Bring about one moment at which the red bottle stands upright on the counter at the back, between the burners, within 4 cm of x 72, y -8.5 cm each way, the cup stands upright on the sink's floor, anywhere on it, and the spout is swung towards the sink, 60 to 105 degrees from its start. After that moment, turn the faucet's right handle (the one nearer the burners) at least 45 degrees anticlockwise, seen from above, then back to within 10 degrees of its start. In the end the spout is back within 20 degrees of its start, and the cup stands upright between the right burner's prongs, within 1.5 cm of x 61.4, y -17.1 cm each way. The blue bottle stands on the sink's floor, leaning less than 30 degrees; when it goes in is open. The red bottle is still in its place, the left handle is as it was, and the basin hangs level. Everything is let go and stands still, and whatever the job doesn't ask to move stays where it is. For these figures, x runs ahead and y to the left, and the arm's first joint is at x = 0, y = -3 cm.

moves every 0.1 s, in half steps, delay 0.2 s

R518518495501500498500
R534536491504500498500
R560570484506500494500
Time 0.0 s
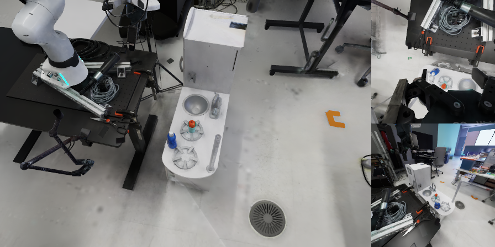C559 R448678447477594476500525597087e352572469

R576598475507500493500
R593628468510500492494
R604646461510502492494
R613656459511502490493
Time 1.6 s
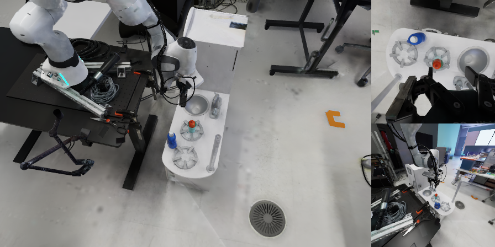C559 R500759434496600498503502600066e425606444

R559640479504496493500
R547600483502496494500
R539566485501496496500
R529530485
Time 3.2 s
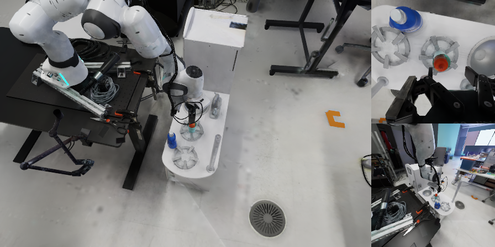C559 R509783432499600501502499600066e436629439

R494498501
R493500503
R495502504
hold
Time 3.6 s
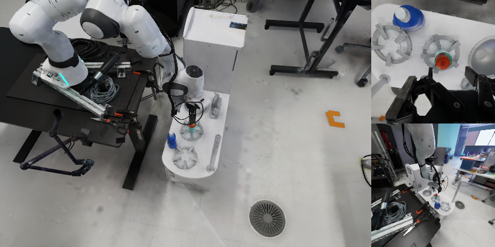C559 R509783431499600501501499600066e436629438

hold
hold
hold
R507520497
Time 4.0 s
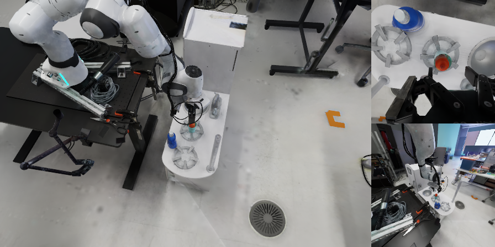C559 R508783431499600501501499600066e436629438

R512542493
R510560492
R512576493
R514572493498500499489
R516564494499500497489
R520548494499500497487
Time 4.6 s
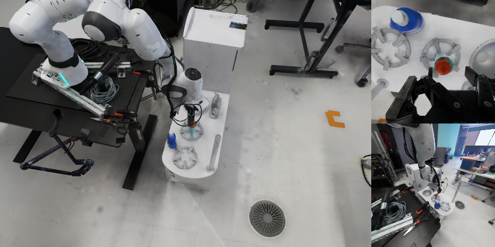C559 R507789431499600501501499600064e437632438

R522534495498500499495
R522524495
R520520494
R518518495
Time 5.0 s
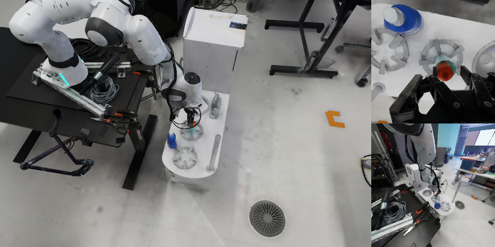C559 R507792431499600501502499600050e438636438

R514520497
R511518498
R508514498
R506508499
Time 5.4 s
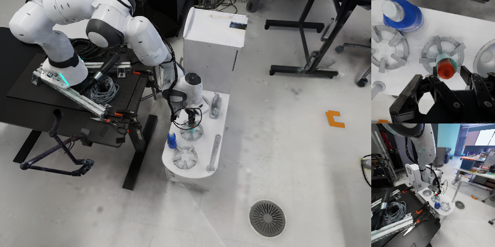C559 R509794430500600501502499600050e438638438

hold
hold
R498494499
R496494499
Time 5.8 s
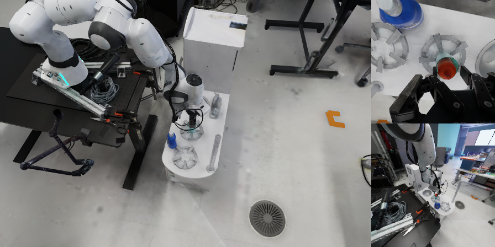C559 R510795430500600500501500600050e439640438

R496496499
R494496501
R496496502
R496496502
R496496502
R496496502
R496496502
R496496502
R496496502
R496496502
R496496502
R496496502
hold
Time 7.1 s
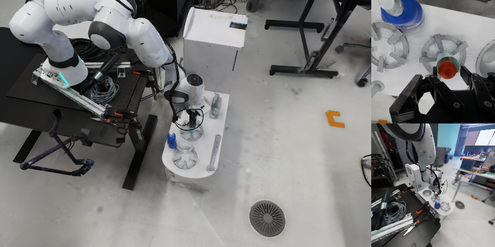C559 R510795430499600500501500600050e439640438

hold
hold
hold
hold
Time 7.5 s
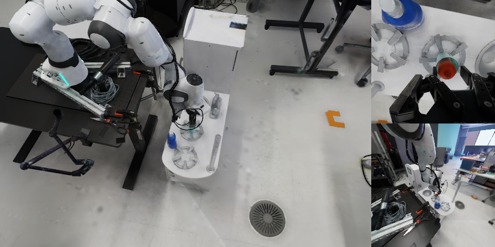C559 R509794430499600500501500600050e439639438

hold
R503502499501500498460
R503502499501500498460
R503502499501500498460
R503502499501500498462
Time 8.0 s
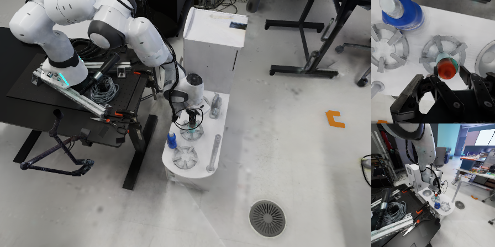C559 R509794430499600500501500600038e439639438

R503502499501500498464
R503502499501500498464
R503502499501500498464
hold
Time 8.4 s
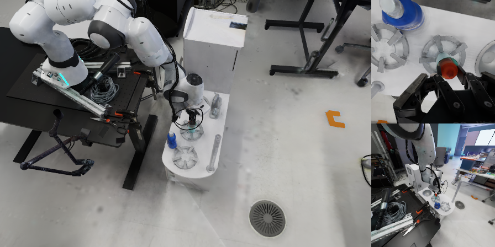C559 R509794430499600500501500600035e439639438

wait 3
R496492502
R492482505
R490466505
R490450505
R490430505
R488416504
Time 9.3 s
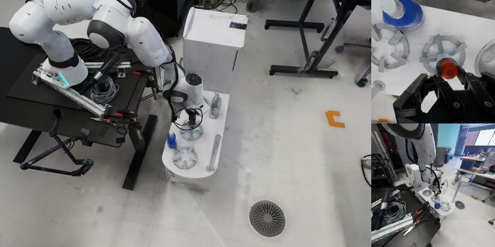C559 R509793430500600501501499600035e438637438

R485398505
R481384504
R488372497
R496364488500500507490
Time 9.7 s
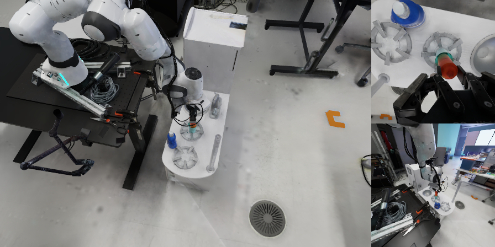C559 R511779430503600501501499600035e435626438

R522420459500500507490
R547480432500500507490
R562544416500500507490
R577586407
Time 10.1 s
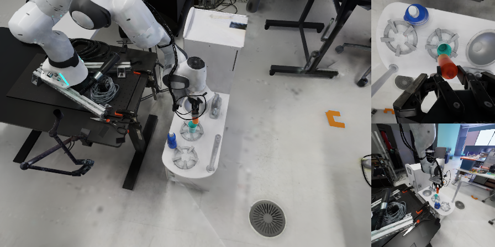C559 R514766425502600500502500600035e432621437

R585614410
R587626414
R574626434
R561622454
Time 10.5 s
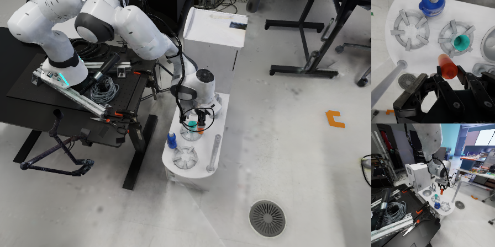C559 R522776412500600500502500600035e435634432

R545602475
R532582488
R525560495
R520544499
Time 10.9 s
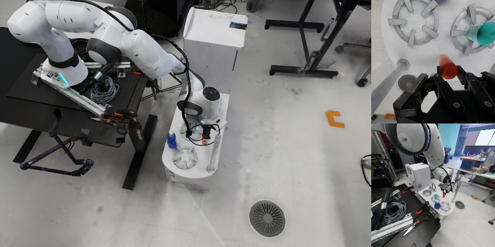C559 R527791407500600501502499600035e437652431

R516532501
R515526503
R512520503
R509514504
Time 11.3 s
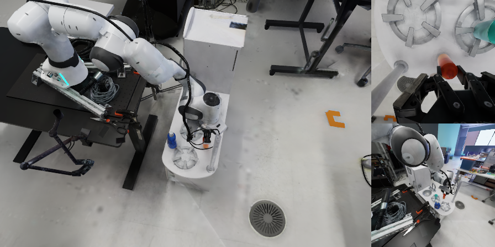C559 R528797406501600501502499600035e437659431

R508510505
R508508505
R507506504
R507506504
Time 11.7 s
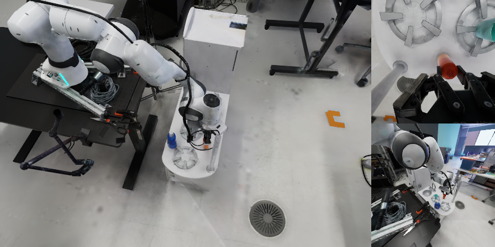C559 R528798406501600501502499600035e437662431

R508504503
R507502500
R504502498
R501502496
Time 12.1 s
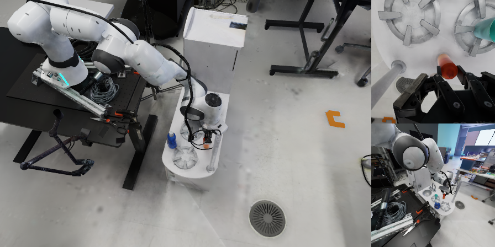C559 R529798407499600501502499600035e437663432

R498502496
R496502495
R496502495
R496502495
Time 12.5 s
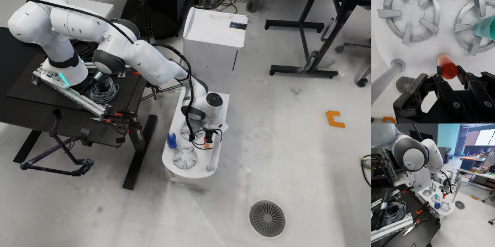C559 R530798407499600501502499600035e437664433

R497502498
R497502498
R497502498
R497502498
R497502498
R497500498498500499517
R497500498498500499517
R496480499498494499517
R493458503501490498511
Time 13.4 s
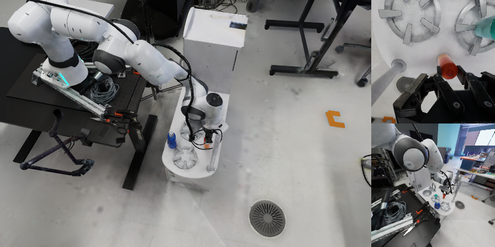C559 R529798406499600500502500600041e437663433

R496416509501480498500
R492378512501474498500
R467370540503464499506
R439376572502456501506
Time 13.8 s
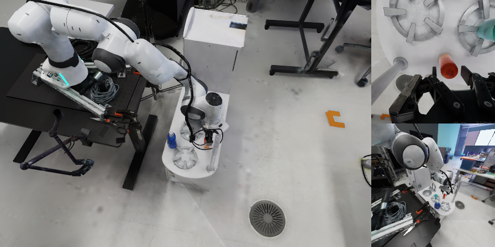C559 R530794406500600499495501600052e437658432

R404410610503454502511
R382438636503454502506
R382482636503458502510
R392514625503460502505
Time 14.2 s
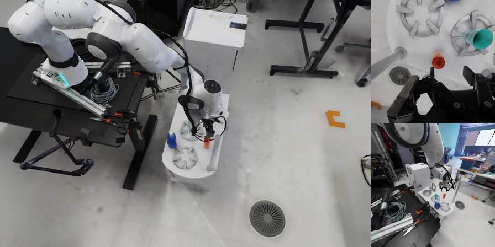C559 R524783415500600499475501597065e437643433

R425542589503472499500
R457558555501482498500
R481548526499490497500
R497536512499492497500
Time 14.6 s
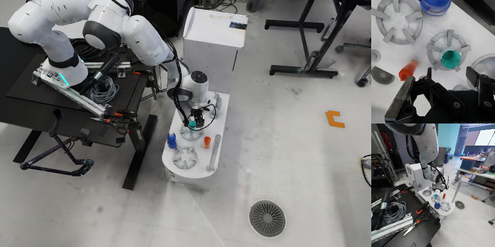C559 R511790429498600501462499592070e437637435

R506512509501494496500
R512492510499494494500
R512480510499494494500
R508476513499496494500
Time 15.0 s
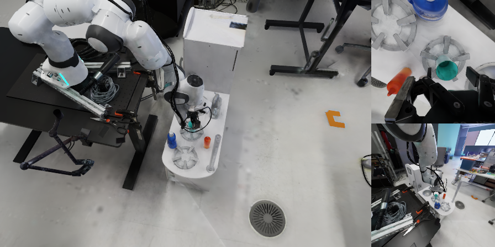C559 R509795429497600501461498592070e438640435

R507476512
R504476512
R504476512
R503476514
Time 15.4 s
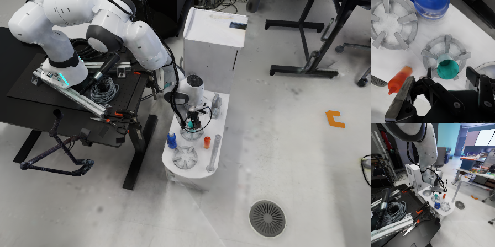C559 R509795429498600500461499592070e438640435

R503476514
R503476514
R500478514
R496484514
R495490511
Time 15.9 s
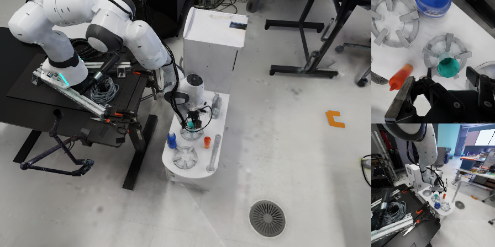C559 R510793429500600500459500591070e438639435

R496496507
hold
hold
hold
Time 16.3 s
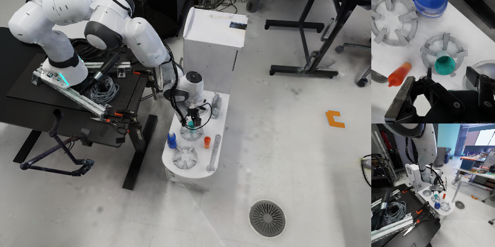C559 R509792431500600500459500591070e437637435

R503502499
R503502499
R503502499
R503502499
R503502499
R503502499
R503502499
R503504499
R503504499
R503504499
R503504499
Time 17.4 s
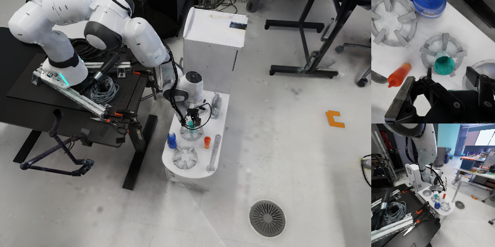C559 R509792431500600500460500591070e437638435

R503504499
R506522494
R510540492
R510560492
R509574494
R509564494
R512548493
R512528493498496499491
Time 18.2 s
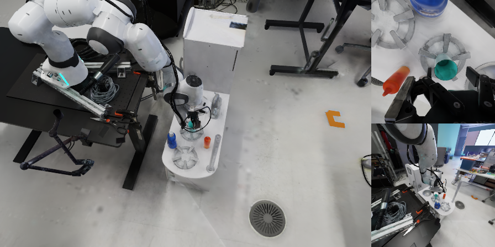C559 R509800431499600501460499592070e438643435

R510512492498496499491
R509504494498496499460
R506500494498496499460
R503500495498496499460
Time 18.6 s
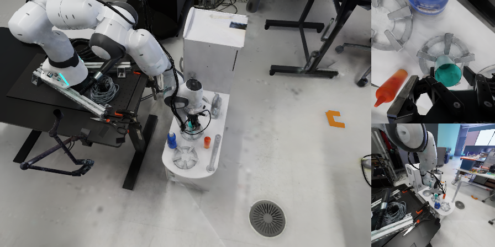C559 R510803431499600501461499592058e439648435

R501500496499496502460
R501502496499496502460
R501502496499496502460
R501502496
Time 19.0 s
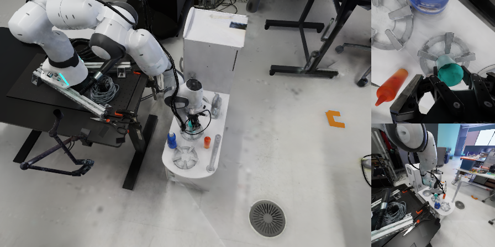C559 R510803431500600501461499592049e439648435

R501502496
R501502496
hold
hold
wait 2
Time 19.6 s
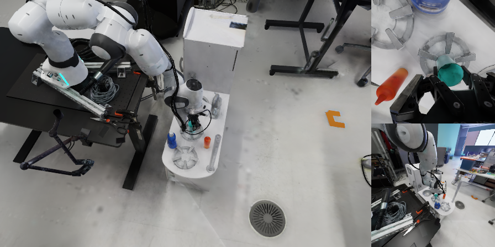C559 R510803430500600501459499591049e439648435

hold
hold
hold
hold
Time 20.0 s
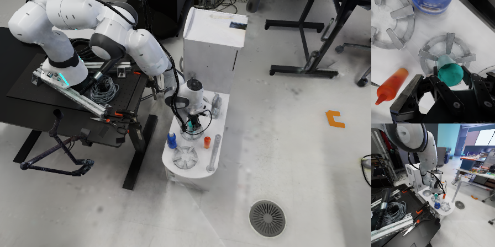C559 R510803430499600501459499591049e439648435

R497480501498496499490
R494460501498492499490
R496424514498484499490
R498390525498476499490
R506406571500468500490
R508434615500464500490
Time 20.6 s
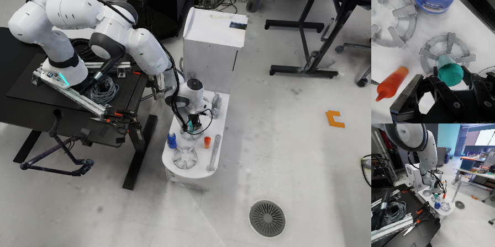C559 R511799430499600500454500589049e439645436

R500480650501464503490
R493514668501466503490
R491532666501466503490
R499540659501468503490
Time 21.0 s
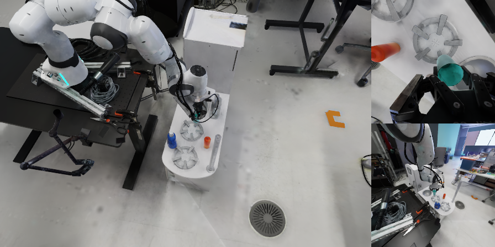C559 R515794448500600500439500579049e440641442

R509558640500472500490
R517576621500474500490
R515592579498482499490
R515602546499490497490
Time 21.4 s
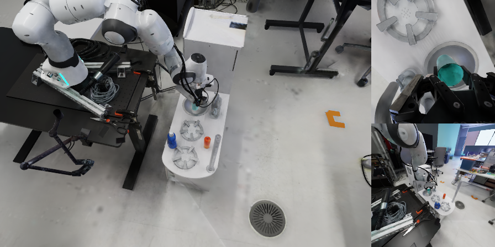C559 R515801471499600500427499569049e443648453

R512590518
R511574502
R511552498
R514536500
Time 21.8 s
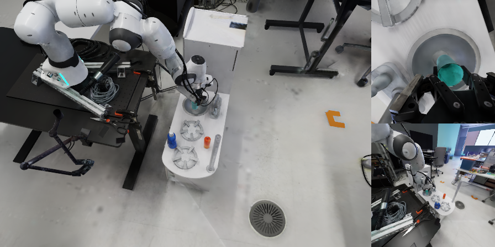C559 R514815477498600500425498566049e443661458

R512524503
R511516505
R506510506
R505504508
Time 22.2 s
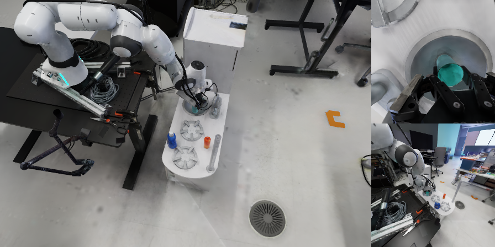C559 R515821476499600500425499566049e443668458

R503502507
R500502507
R498502506
R498502506
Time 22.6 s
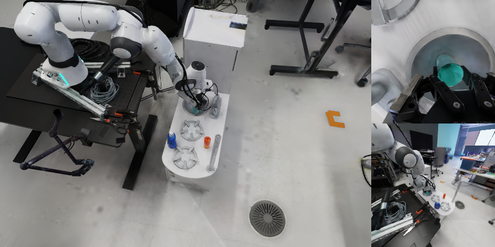C559 R516821476500600500425500566049e442669458

R498502506
R498502506
R498502506
R498502506
R498502506
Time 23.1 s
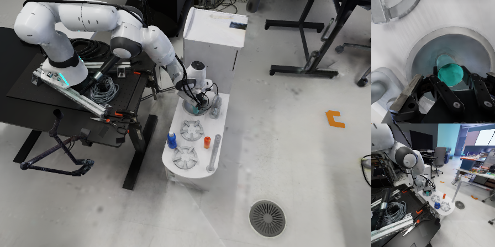C559 R516821476500600499424500565049e442669458

R497502505
R497500505502502501521
R497498505502502501521
R494476506502502501521
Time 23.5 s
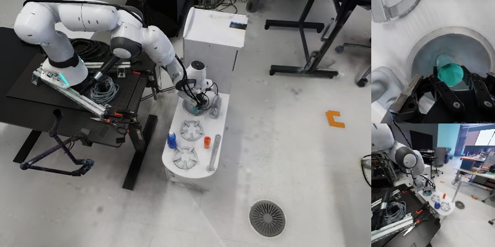C559 R516821476500600499424500564049e442669459

R493452503502502501515
R496406499502502501506
R492364497
R488324497
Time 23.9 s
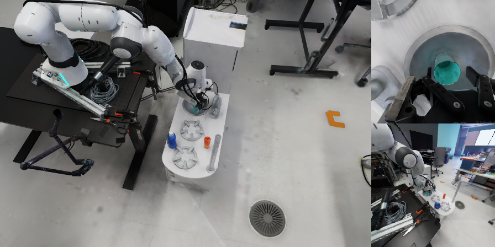C559 R517820477500600500423500564069e443665458

R478298493
R470288488499504504500
R464286481498504506500
R479298462502502504500
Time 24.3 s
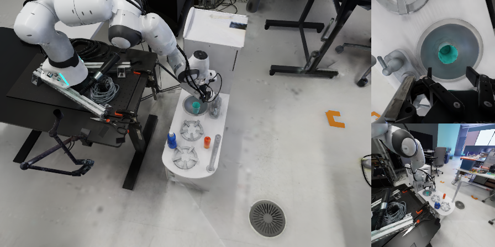C559 R522798478502600500423501564069e443649456

R498312448506498502500
R534358422515490495500
R562402405521482490500
R575458403525480488500
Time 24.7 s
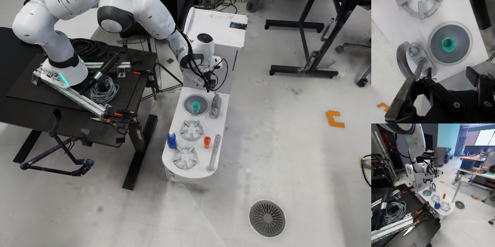C559 R527772473504600501423502563069e440632450

R584500409525480488500
R566552447520486492500
R546590480515492495500
R521608511513500499500
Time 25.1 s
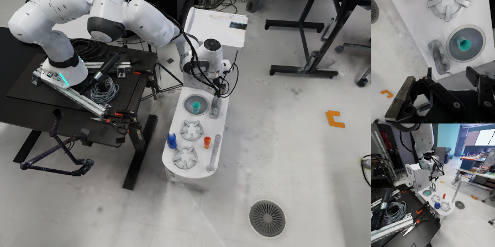C559 R538768456510599510417502556069e438635439

R507608526510504499500
R489568536511536502488
R476530540511566505488
R472500546511592509474
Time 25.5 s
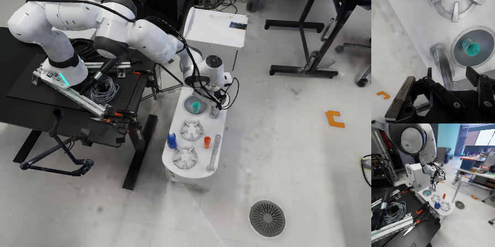C559 R537785458508599515419498559067e440647438

R466482552511604512483
R466474559512608515475
R467470557511610517484
R475468553508606517493
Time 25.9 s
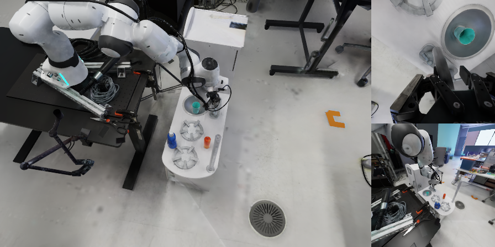C559 R535789467510598517455489589038e441649444

R483468548506600516500
R487468527503570509500
R488470507501542506500
R486448488499522502506
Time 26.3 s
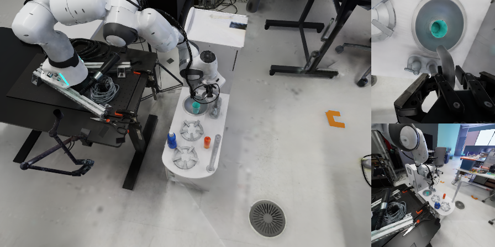C559 R534788477510598517502483598031e443646452

R481426478500514500506
R480386475500510500519
R478352476500508500514
R474366464494480494509
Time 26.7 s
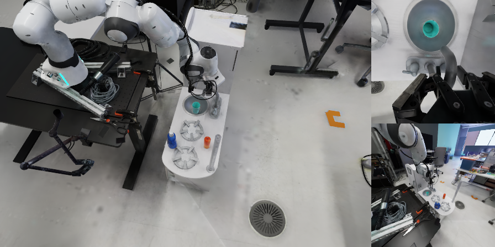C559 R535783477511598516508483598040e442641455

R467394452488450490500
R461434439482422484494
R462466430480406480500
R467482426480398475492
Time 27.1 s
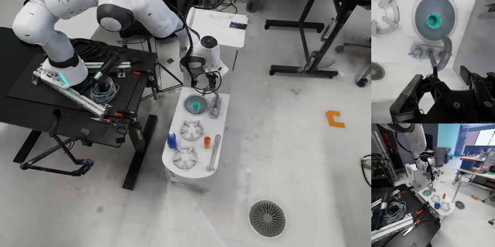C559 R537768471515598512483490598047e440631451

R473488428480394472500
R479488434481392471492
R483490441481390471500
R497514453486404474494
